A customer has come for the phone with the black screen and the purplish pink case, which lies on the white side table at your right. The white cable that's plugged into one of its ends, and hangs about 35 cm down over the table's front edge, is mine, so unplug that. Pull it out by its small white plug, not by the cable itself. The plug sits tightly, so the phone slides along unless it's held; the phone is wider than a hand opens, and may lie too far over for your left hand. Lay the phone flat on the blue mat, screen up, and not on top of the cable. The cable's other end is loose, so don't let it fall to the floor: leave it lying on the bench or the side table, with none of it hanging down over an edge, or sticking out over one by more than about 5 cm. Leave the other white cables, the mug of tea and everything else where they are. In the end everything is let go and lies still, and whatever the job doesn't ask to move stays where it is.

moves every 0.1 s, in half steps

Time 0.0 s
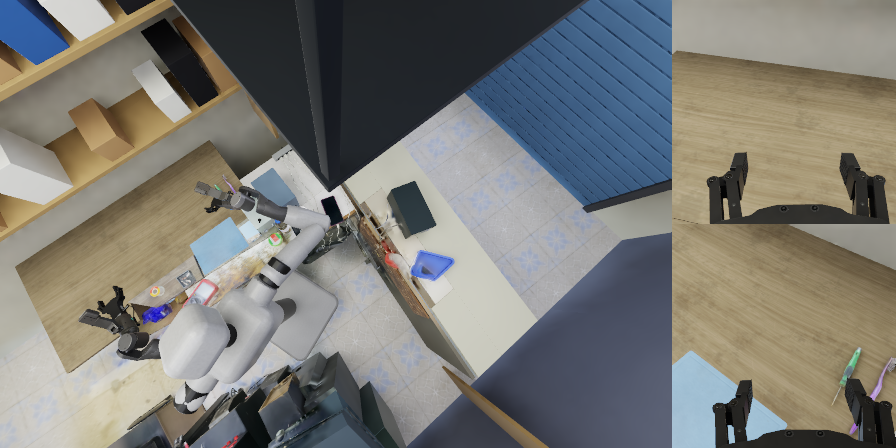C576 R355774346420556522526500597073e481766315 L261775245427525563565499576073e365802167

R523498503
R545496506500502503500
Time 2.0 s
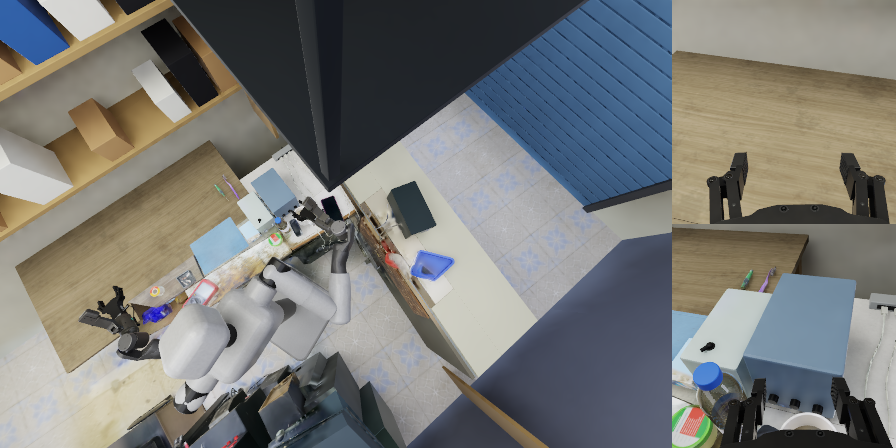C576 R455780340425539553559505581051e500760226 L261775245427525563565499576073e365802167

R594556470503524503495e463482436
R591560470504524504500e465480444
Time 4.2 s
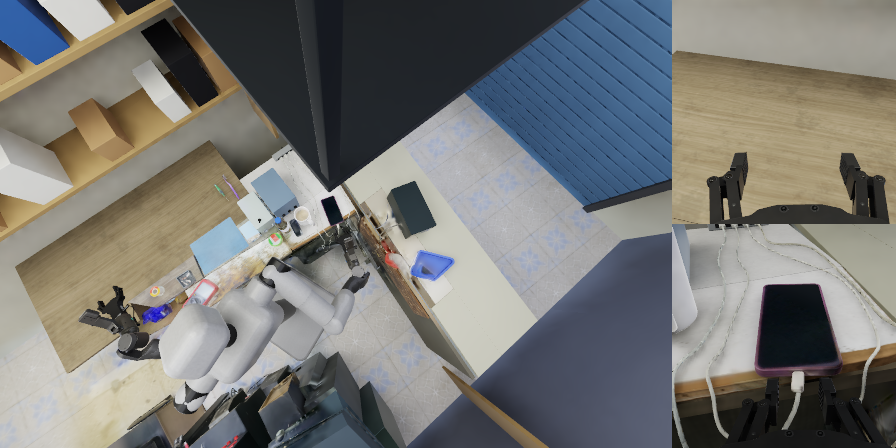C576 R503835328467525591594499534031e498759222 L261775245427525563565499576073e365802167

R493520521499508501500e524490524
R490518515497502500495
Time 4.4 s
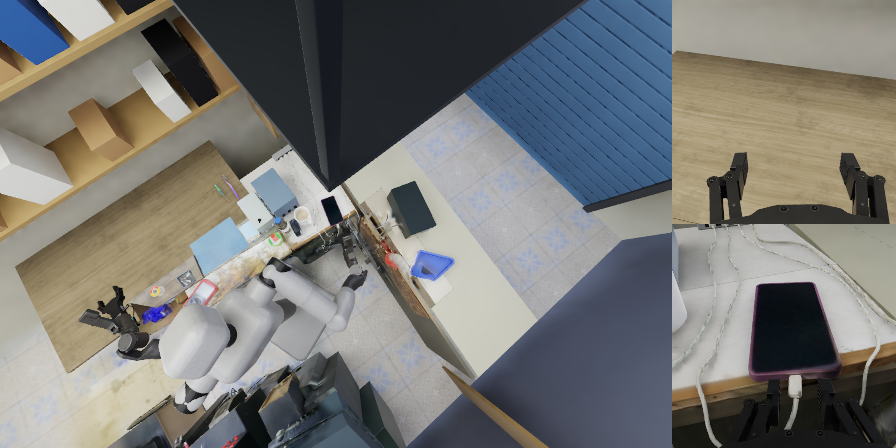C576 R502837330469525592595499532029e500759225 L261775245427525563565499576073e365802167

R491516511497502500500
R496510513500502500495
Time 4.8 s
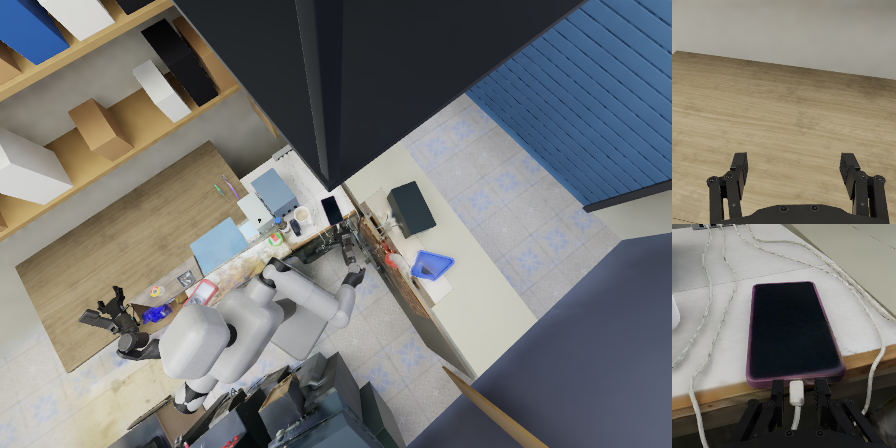C576 R502838332471525592595499530019e502758228 L261775245427525563565499576073e365802167

R497506497497498500476
R500502497497498500487
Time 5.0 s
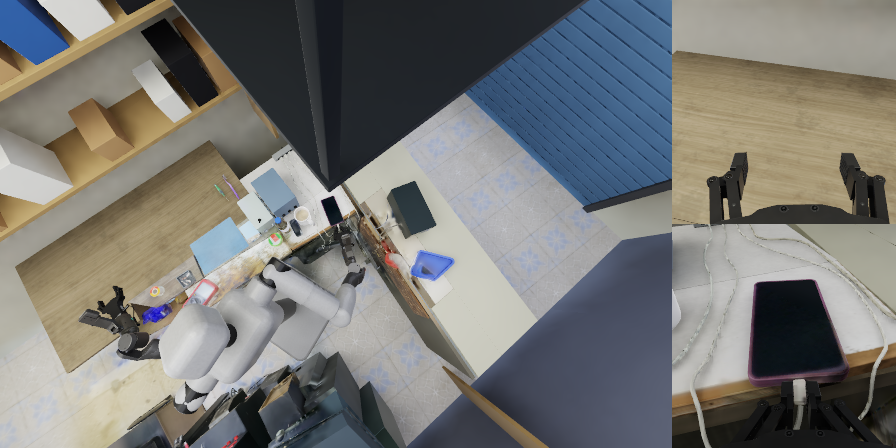C576 R501838332470525592595500531010e503758228 L261775245427525563565499576073e365802167

R500502497499498499491
R499502499500500500491
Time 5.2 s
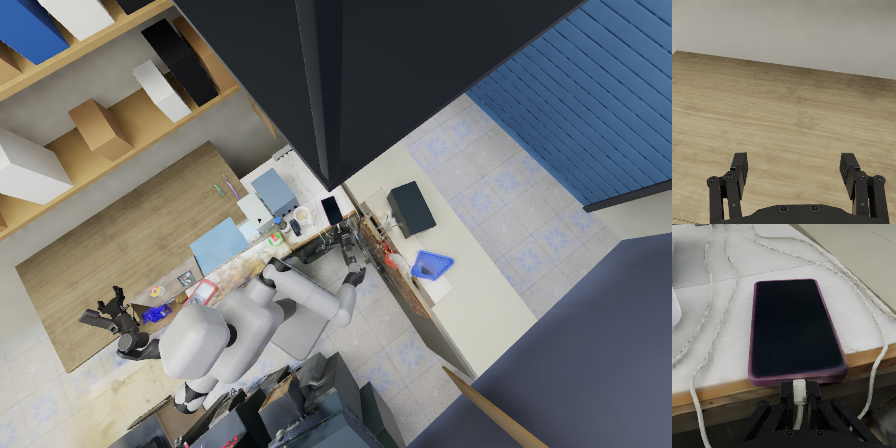C576 R502838332470526592595499531010e503757229 L261775245427525563565499576073e365802167

R499502499500500500491
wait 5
R503500492
R504500484
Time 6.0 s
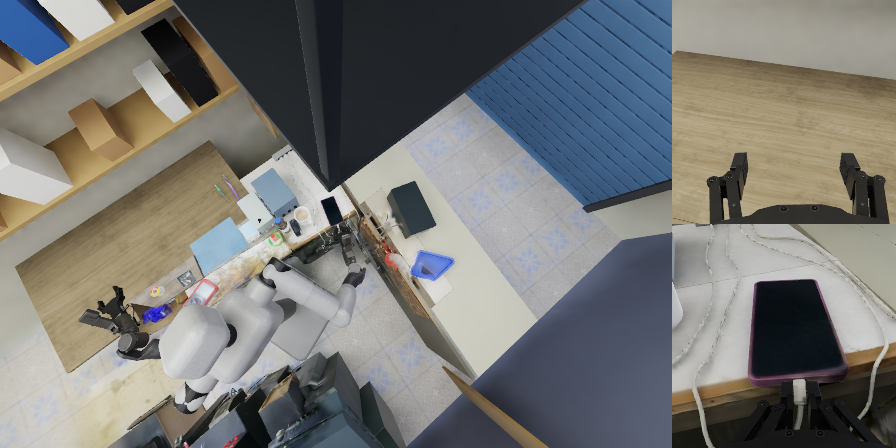C576 R501838331470525592595499531010e502757228 L261775245427525563565499576073e365802167

R509500475500502500491
R513500468e508480500
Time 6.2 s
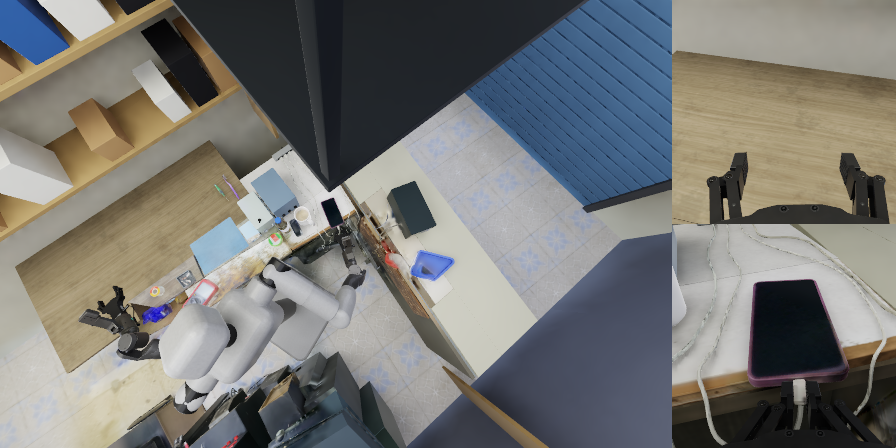C576 R502838329470525592595499531010e502757227 L261775245427525563565499576073e365802167

R513502470500504500491e513476504
R510502479
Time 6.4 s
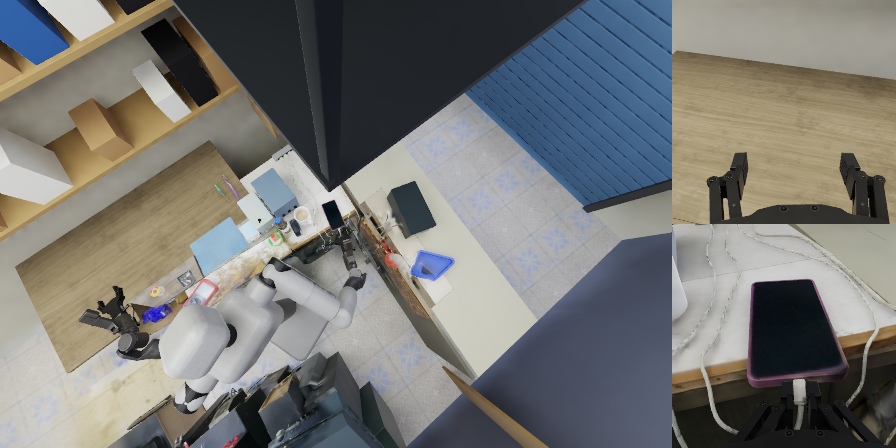C576 R503839326471525593595499530010e503755228 L261775245427525563565499576073e365802167

R504500490
R504500496
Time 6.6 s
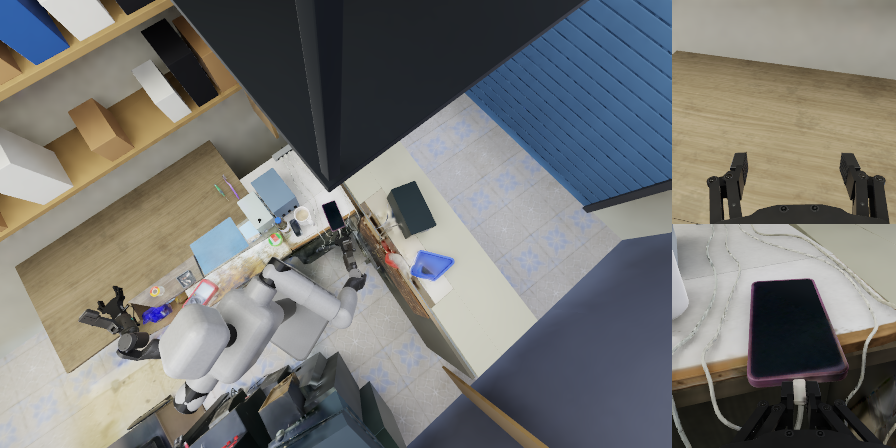C576 R503839325471525593595499530010e503754228 L261775245427525563565499576073e365802167

hold
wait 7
R500500500500500500521
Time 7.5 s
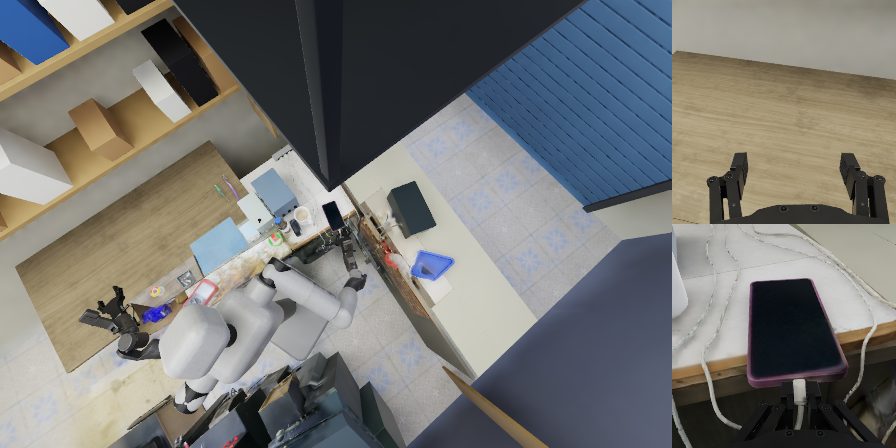C576 R504839325471525592596499530011e503754228 L261775245427525563565499576073e365802167

R500500500500500500521
R500500500500500500517
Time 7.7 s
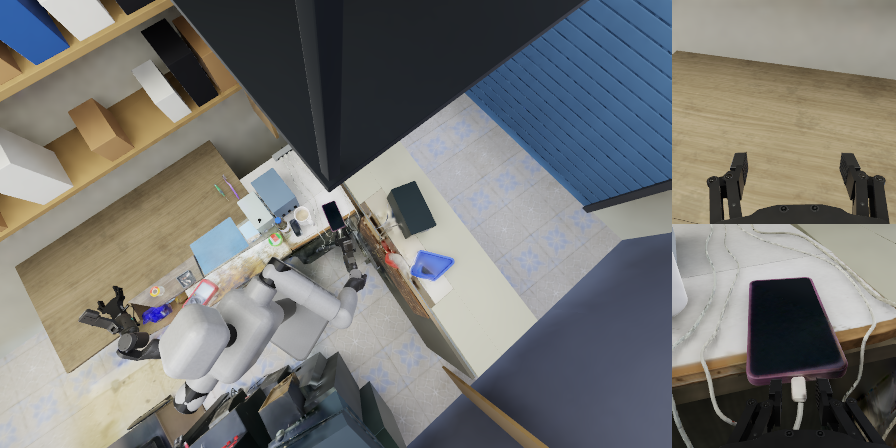C576 R504839325472525592596499530028e503754228 L261775245427525563565499576073e365802167

hold
hold
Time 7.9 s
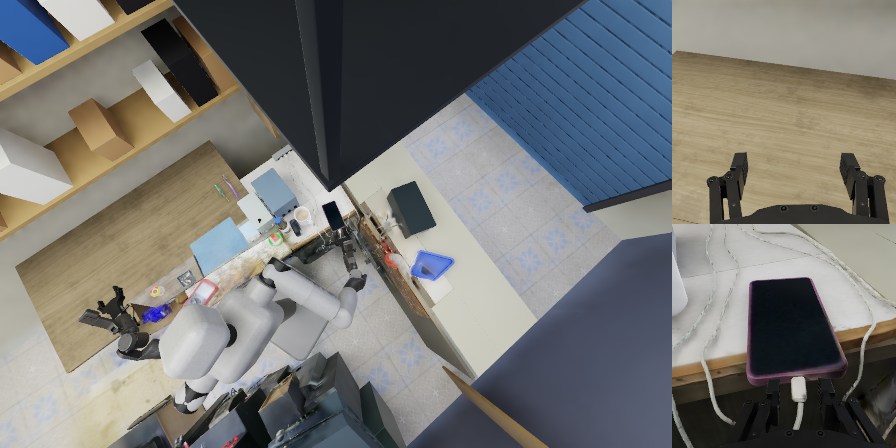C576 R504839325472525592596499530030e504754228 L261775245427525563565499576073e365802167

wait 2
R503496503491504531500
R508496503484508561500
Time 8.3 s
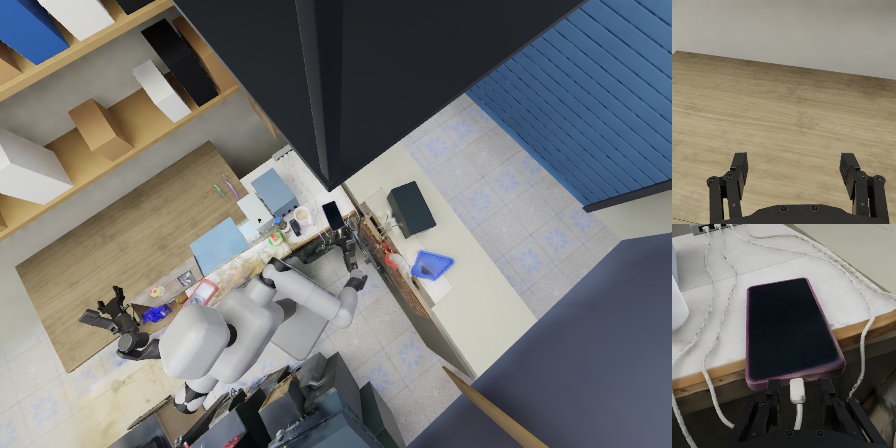C576 R504838325470525592595516527030e504754228 L261775245427525563565499576073e365802167

R511496503482508568500
R511496506482510568500
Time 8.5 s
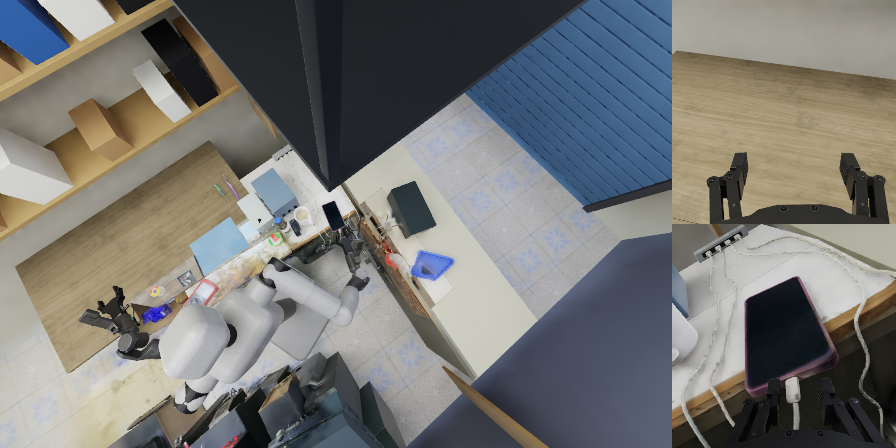C576 R505838325467523591588542521030e504755230 L261775245427525563565499576073e365802167

R513496507484510566506
R513496507484510566506e508510526
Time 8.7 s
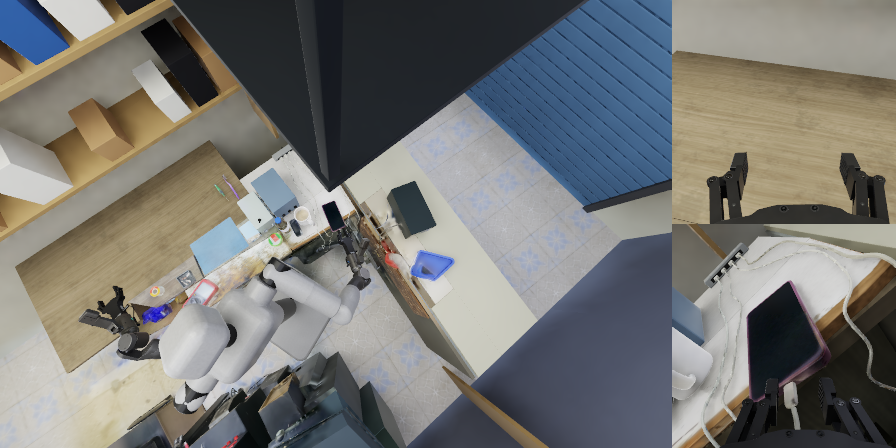C576 R507837325465520592575564514034e504757231 L261775245427525563565499576073e365802167

R513496507482510568506e510510527
R510500504482508568500
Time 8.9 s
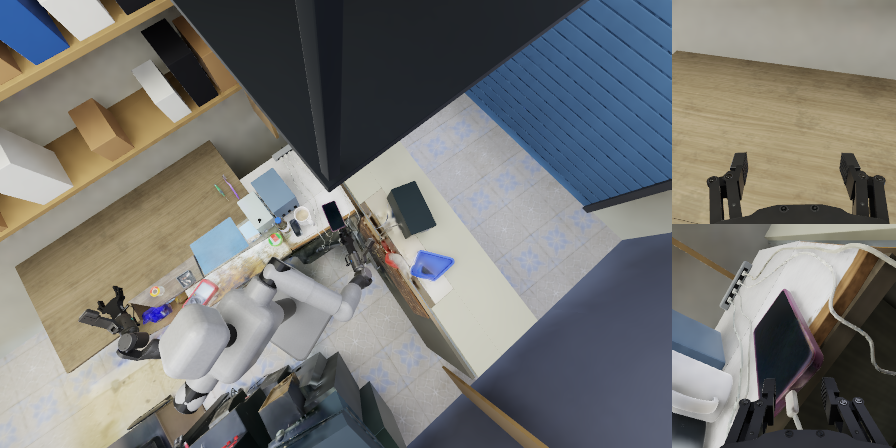C576 R508837326464517592556582507037e505758234 L261775245427525563565499576073e365802167

R511500503482510568500
R511500506482510568500
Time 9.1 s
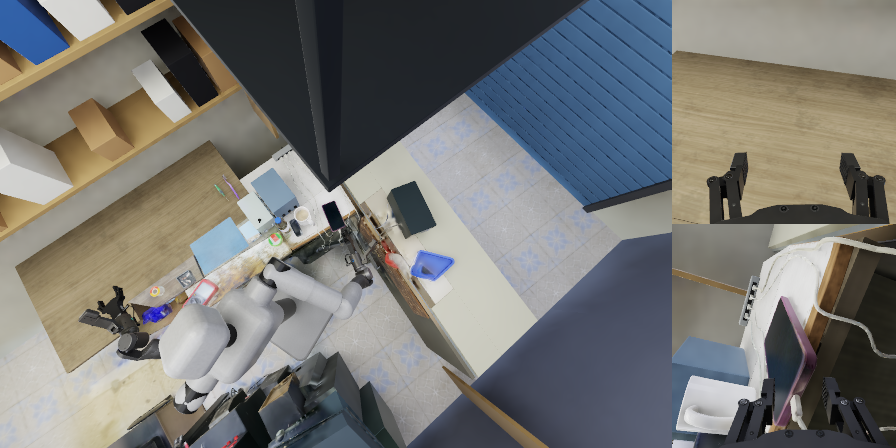C576 R510837326463514592533594499038e505759236 L261775245427525563565499576073e365802167

R506500511487508558500
R501502518491506548500
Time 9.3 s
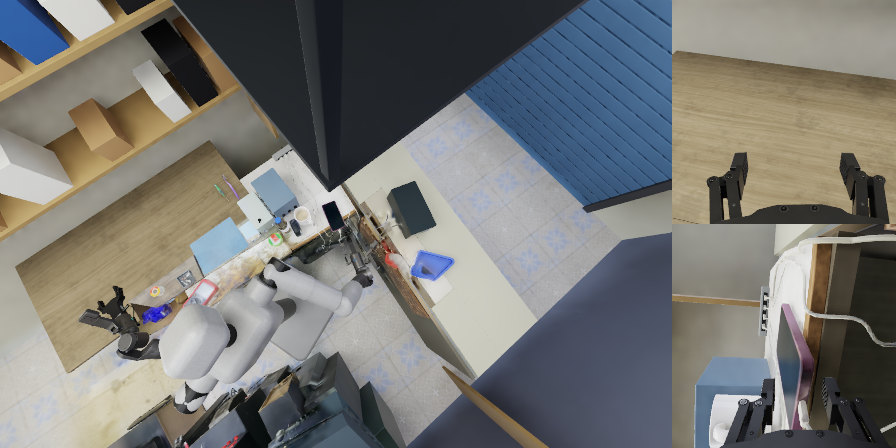C576 R510836327464510593513599494038e505761238 L261775245427525563565499576073e365802167

R490506532500502531495
R483508545508500514495e483548522
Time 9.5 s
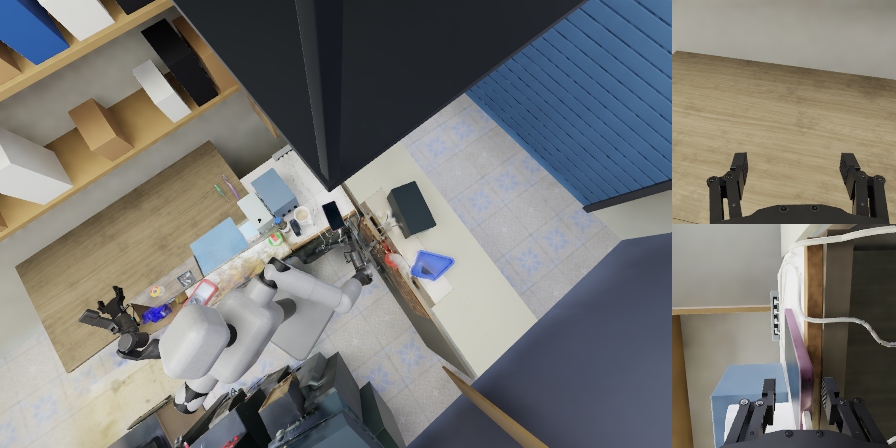C576 R509837330463507593504600494035e505765240 L261775245427525563565499576073e365802167

R481506544507500507490e481542515
R488502539507502504492
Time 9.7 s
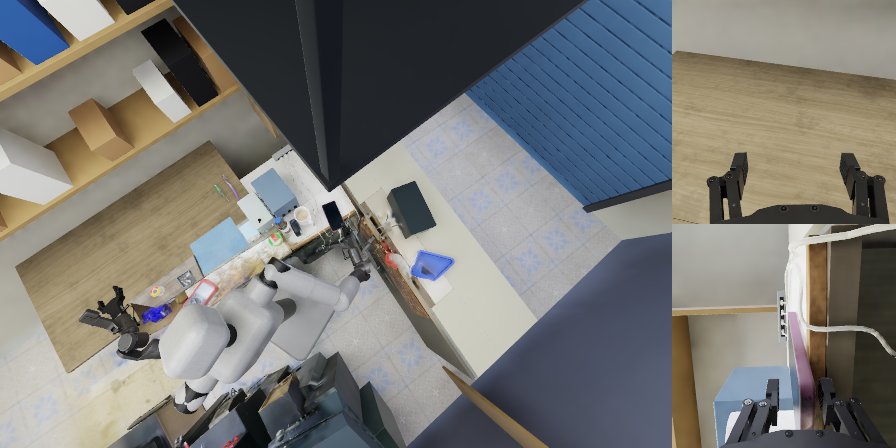C576 R507838335463503593502600497029e503769242 L261775245427525563565499576073e365802167

R494502520504500501469
R496500510501500499473
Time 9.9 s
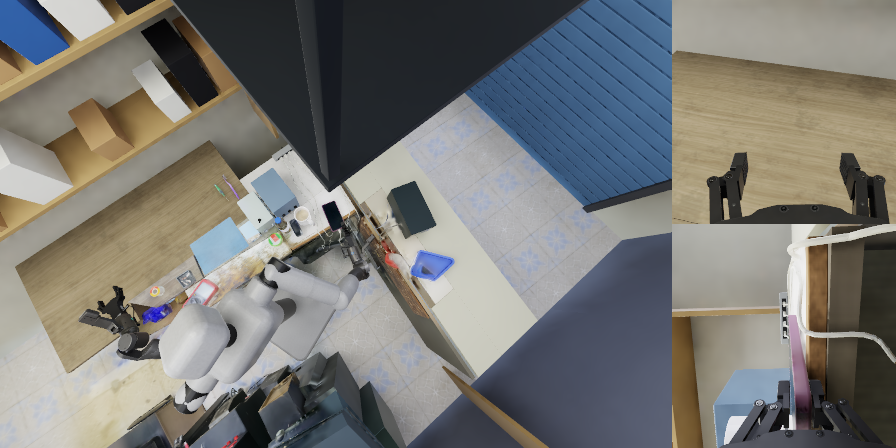C576 R507838336463502593501600498013e502770243 L261775245427525563565499576073e365802167

R500498503500500500485
R500498500500500500490
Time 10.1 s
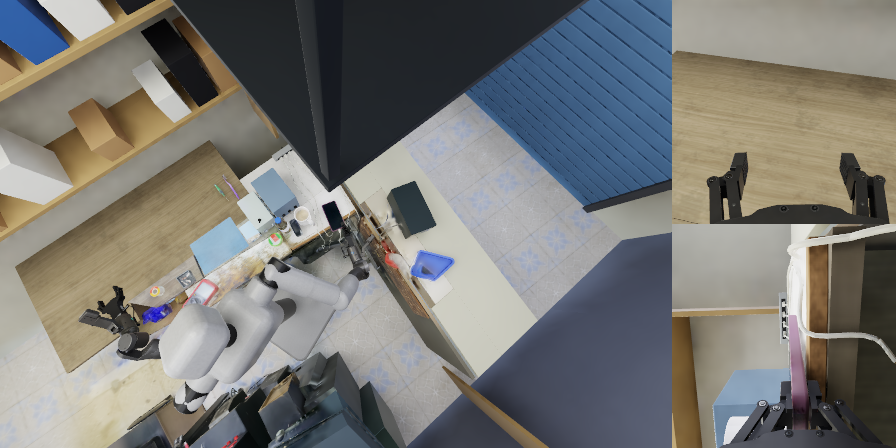C576 R507838336463503593501600498011e502770243 L261775245427525563565499576073e365802167

R500500500500500500490
R501500501500500500490
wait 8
R500482500
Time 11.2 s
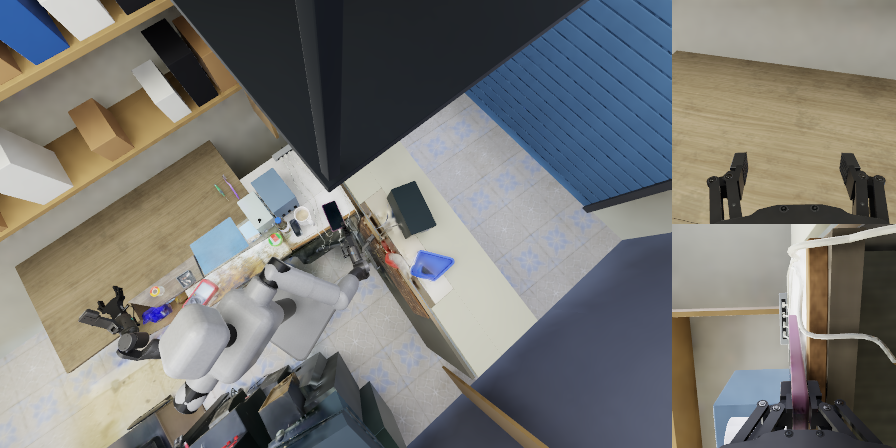C576 R507838337463503593501600497011e503769242 L261775245427525563565499576073e365802167

R499466499
R499434496503496500490
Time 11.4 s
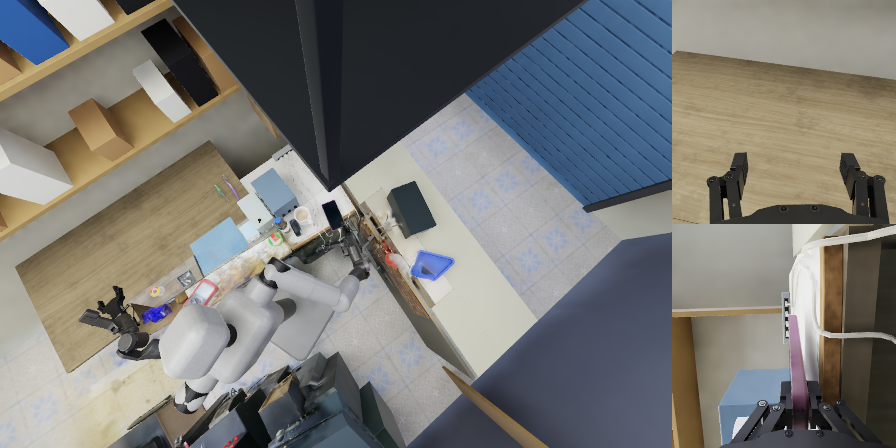C576 R506833336463503593501600497011e504766240 L261775245427525563565499576073e365802167

R496412496506492500490
R492396494507486499490
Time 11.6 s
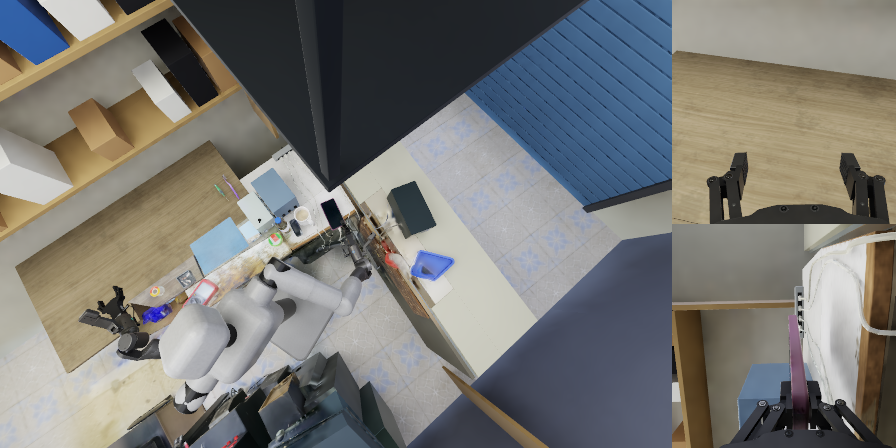C576 R506824336459501591501600499011e506760237 L261775245427525563565499576073e365802167

R486392491507480499490e512440469
R482388490507476499490e507446470
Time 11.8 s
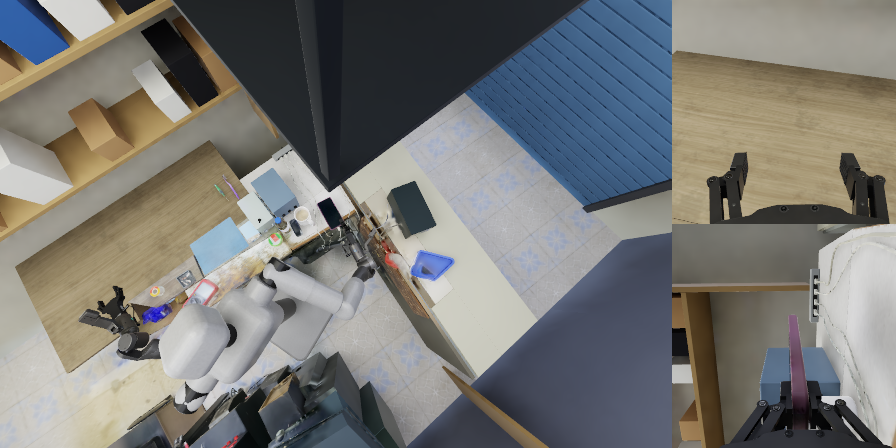C576 R504814335452500588502600501011e507754235 L261775245427525563565499576073e365802167

R485384493510476499490
R477384491510474499490
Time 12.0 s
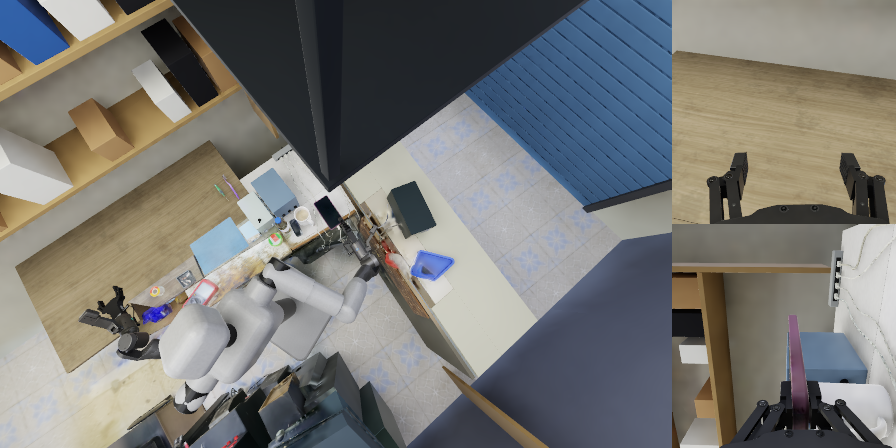C576 R502802334444497583501600504011e508748233 L261775245427525563565499576073e365802167

R472390488509474497490e499456479
R463394485507474499490e492470472
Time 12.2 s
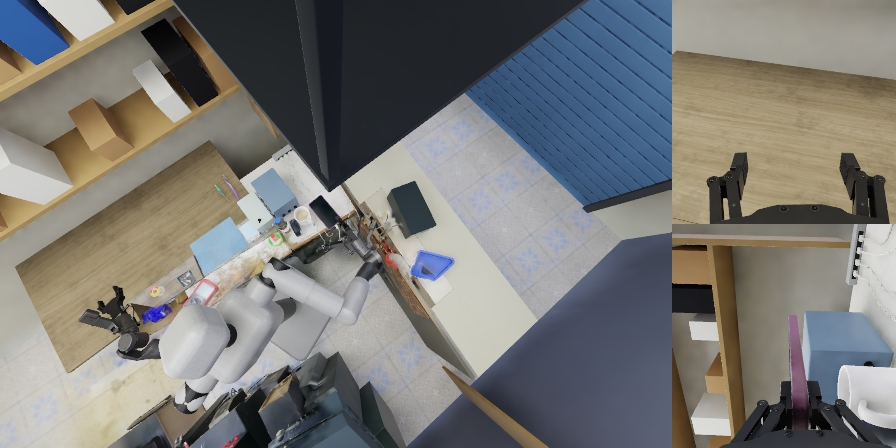C576 R498792333436496577501600506011e509743231 L261775245427525563565499576073e365802167

R462394484510476499490
R451398481510474499490
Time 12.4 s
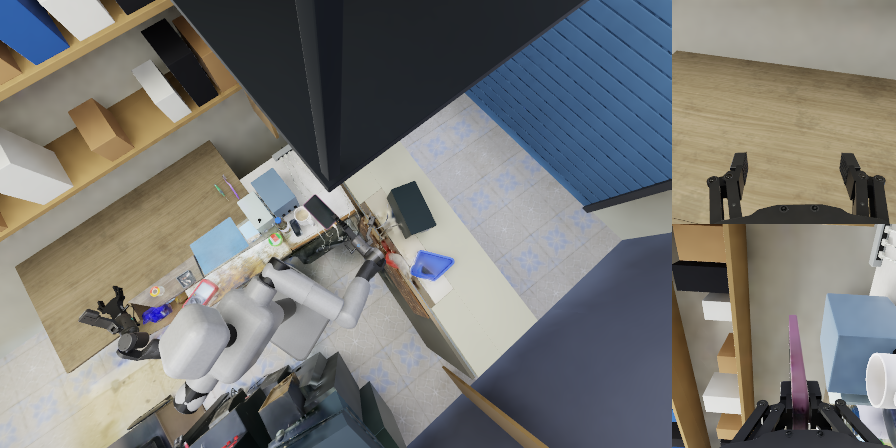C576 R494782331429494570501600510011e508740229 L261775245427525563565499576073e365802167

R447404477508472500490e490478479
R438410474507472501490e485494473
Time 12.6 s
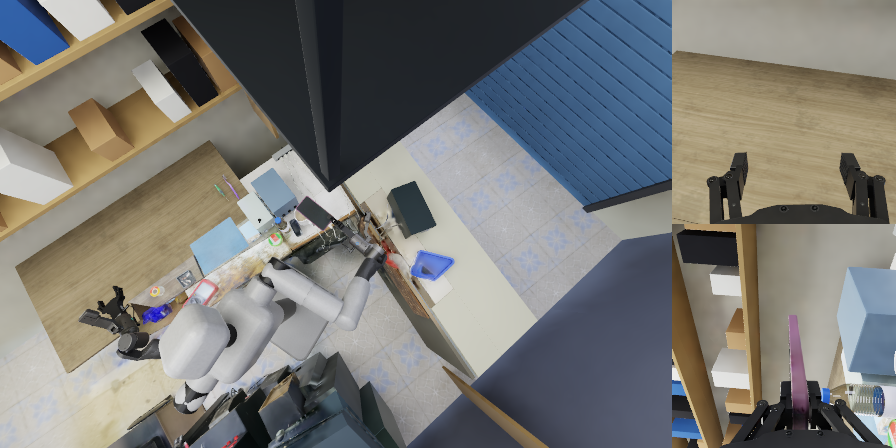C576 R488773328422493562500599511011e508737228 L261775245427525563565499576073e365802167

R435408474510474502490
R428410469510472502490
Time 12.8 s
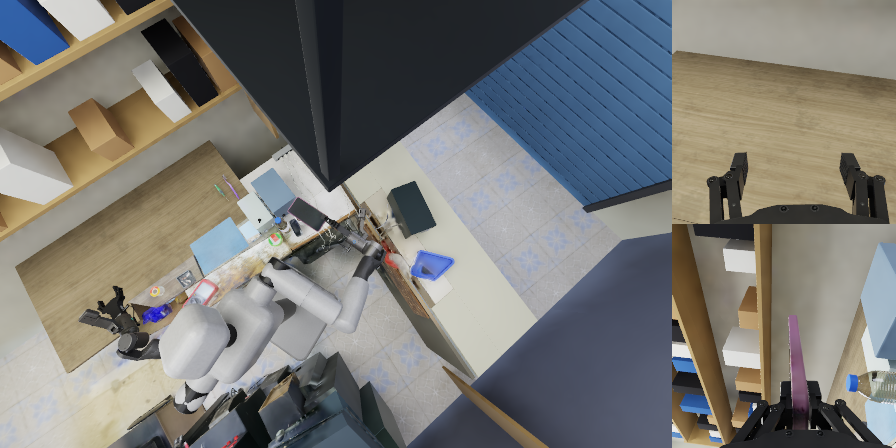C576 R481764325416491554498599514011e506736226 L261775245427525563565499576073e365802167

R428414469507472501490e478538471
R427416471508472503490e483532477
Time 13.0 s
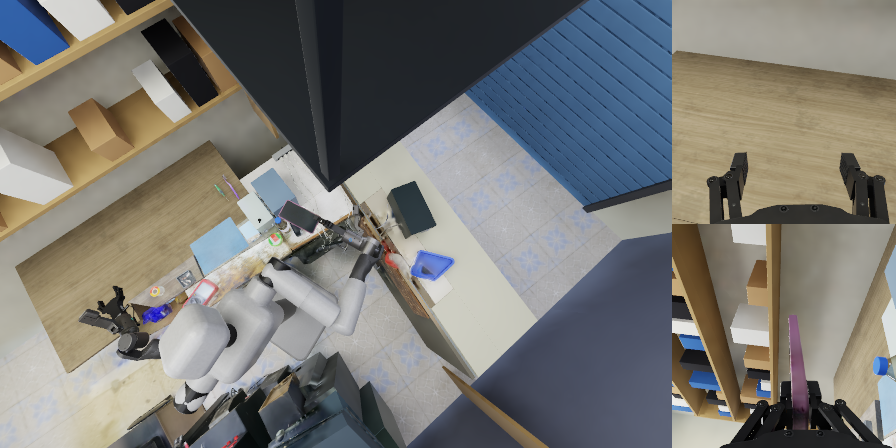C576 R473756322411490545496599515011e505738223 L261775245427525563565499576073e365802167

R424418471511474503490
R417434469508472503490
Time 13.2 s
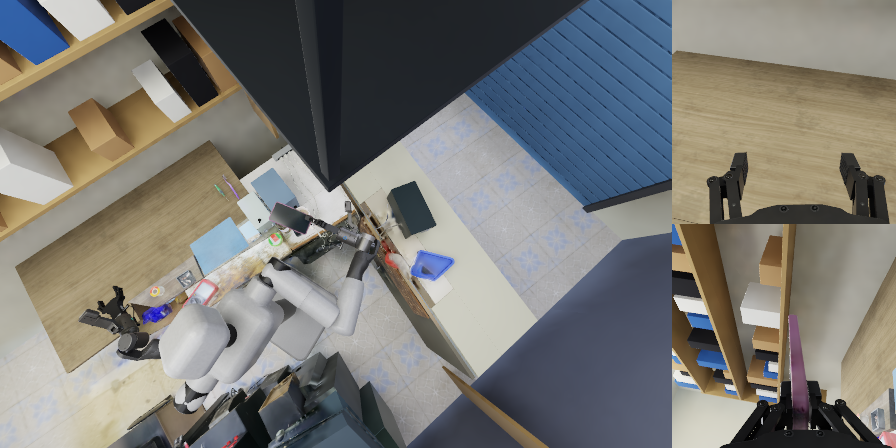C576 R465748320408487537494598518011e505737223 L261775245427525563565499576073e365802167

R414448469504472501490
R406462472504472501490
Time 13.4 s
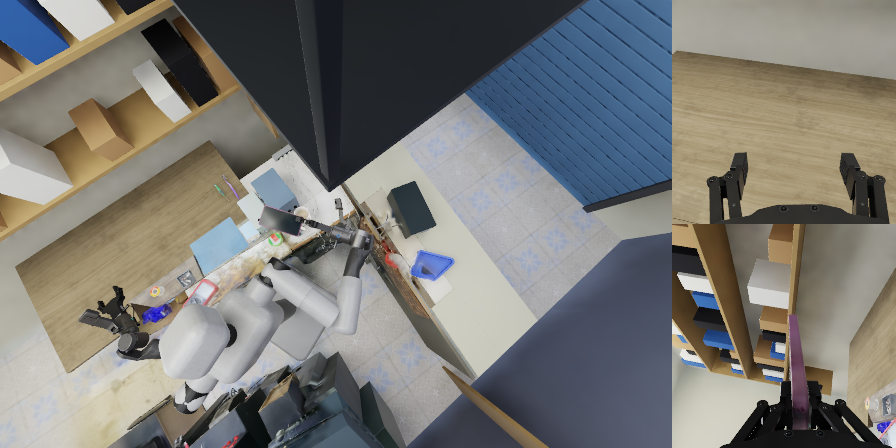C576 R456744317405486528491598519011e506734224 L261775245427525563565499576073e365802167

R400476475503474500490
R393488476501476501490
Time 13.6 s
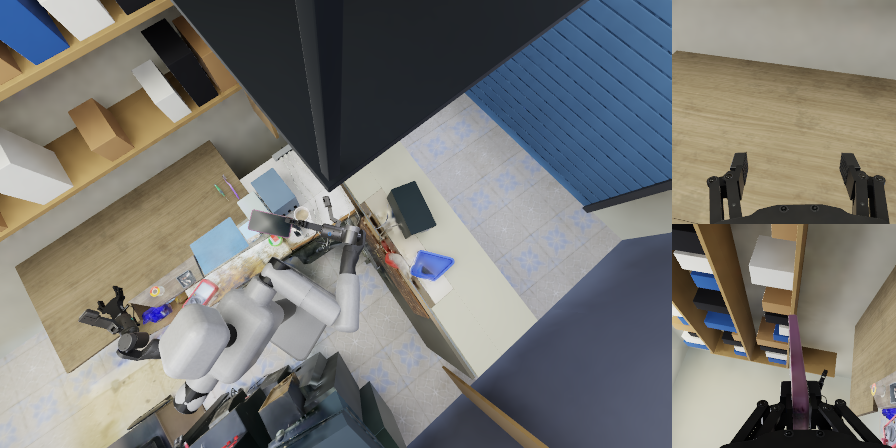C576 R446742315403486519490598519011e507733226 L261775245427525563565499576073e365802167

R387496476500476500490e514518526
R400500478500478500490e514522528
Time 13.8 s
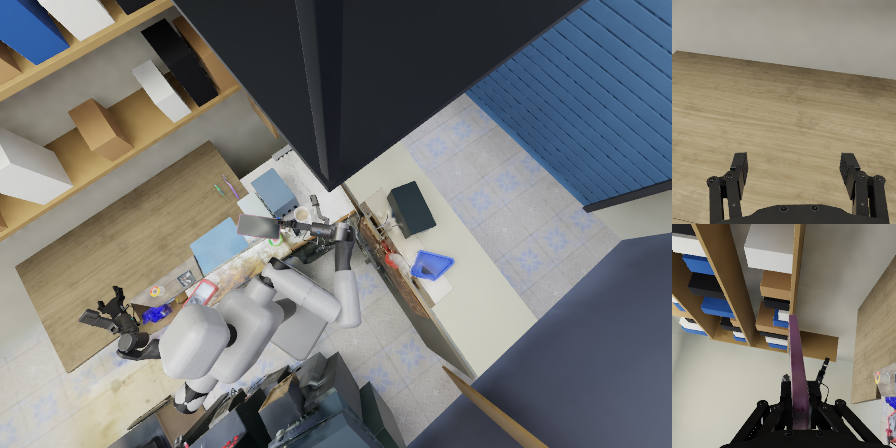C576 R435742313401487512489598517011e508734229 L261775245427525563565499576073e365802167

R415496479501482504490
R434498484500486503490
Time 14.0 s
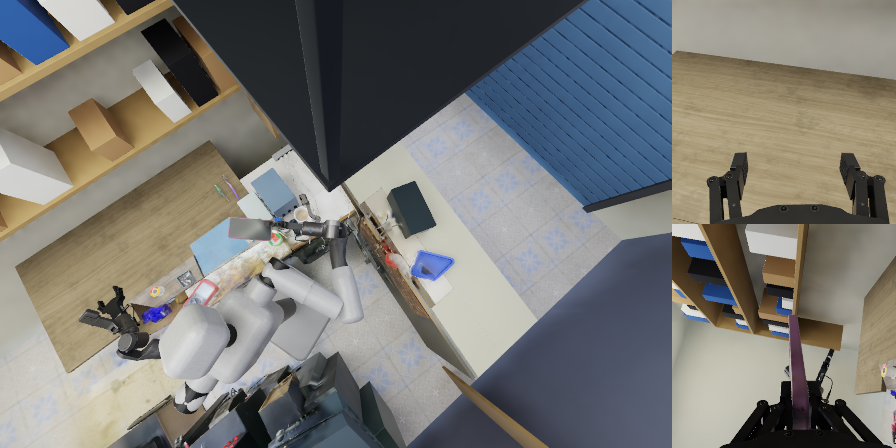C576 R427742311401486506488598517011e510735232 L261775245427525563565499576073e365802167

R444500485499488501490
R461498491500492500490e508520520
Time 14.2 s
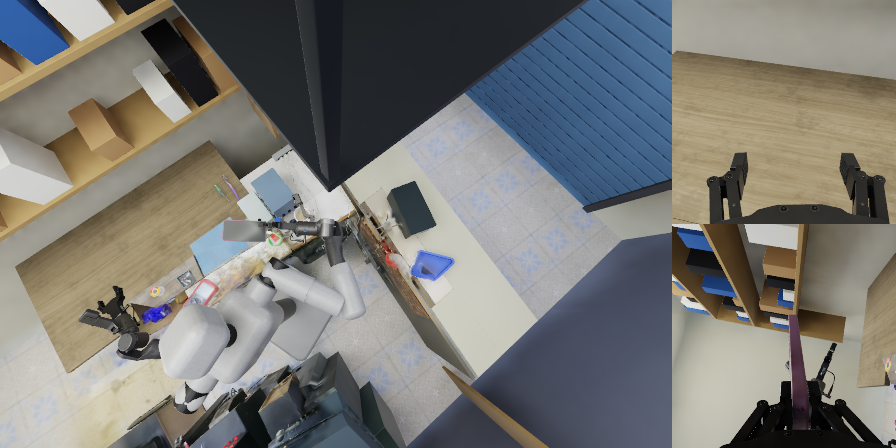C576 R422742310401487503487598516011e511735235 L261775245427525563565499576073e365802167

R472498491500494500490e503532511
R487494496
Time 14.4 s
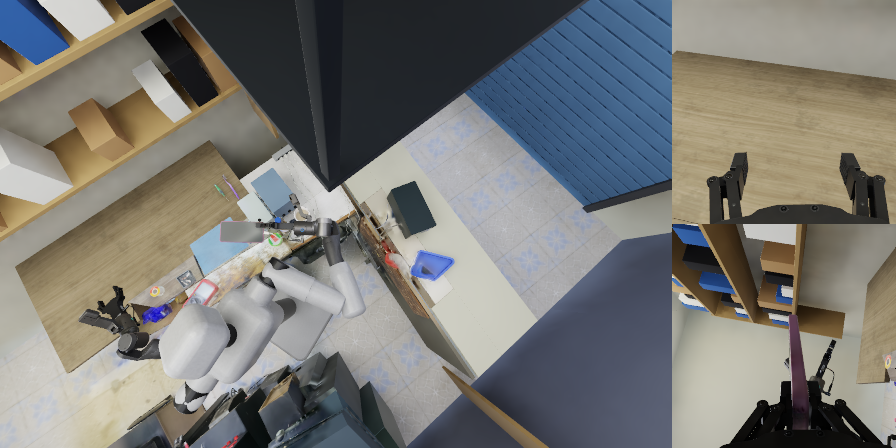C576 R420742310401487501487598516011e511737236 L261775245427525563565499576073e365802167

R494496497
R499496499
